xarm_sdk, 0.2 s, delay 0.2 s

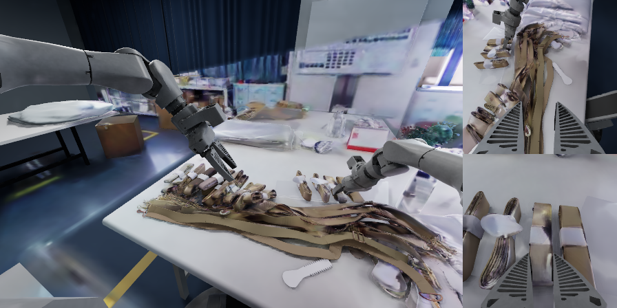R 462 -493 34, 55 -2 -84, -3 -100 1, 40. L 268 24 286, -4 -58 -81, -99 15 -5, 61. Base. Camera -239 24 608, 89 0 -46, -1 -100 -1
right.set_servo_cartesian([462.0, -493.4, 33.8, 179.6, -33.3, -1.6])
right.set_gripper_position(285)
left.set_servo_cartesian([268.2, 24.3, 285.7, -176.4, -35.3, -100.7])
left.set_gripper_position(429)
base.move(0.0, 0.0, 0.0)

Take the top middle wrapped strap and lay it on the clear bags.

right.set_servo_cartesian([458.5, -492.2, 27.9, 179.7, -32.8, -1.7])
right.set_gripper_position(207)
left.set_servo_cartesian([267.6, 26.8, 283.4, -176.7, -35.1, -100.4])
left.set_gripper_position(440)
